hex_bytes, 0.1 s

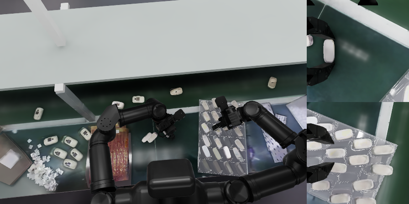R 381 1192 282, 0 100 0, 95 0 31, 51. L 74 1258 265, 0 100 0, 56 0 -83, 66. Camera 1265, -1 94 35, 100 1 0

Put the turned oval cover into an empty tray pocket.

8008008008008008008427FF7FC7BE8008008006CE
